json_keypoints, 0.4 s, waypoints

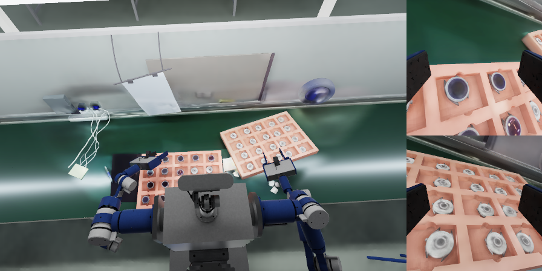R 391 -405 139, 94 -2 -35, 9 -95 29, 86. L 445 251 119, 67 -52 -52, -29 -84 46, 86. Camera -169 10 1285, 53 -2 -85, -6 -100 -2
{"right": {"points": [279.0, -403.1, 181.1, 386.5, -354.9, 123.4, 396.1, -455.8, 154.3]}, "left": {"points": [364.2, 314.1, 181.7, 429.8, 207.0, 143.8, 460.5, 295.7, 94.5]}}

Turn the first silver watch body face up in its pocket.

{"right": {"points": [279.1, -403.1, 181.3, 386.5, -354.9, 123.4, 396.2, -455.8, 154.3]}, "left": {"points": [373.6, 298.7, 207.7, 408.5, 180.0, 164.1, 446.1, 259.9, 105.5]}}
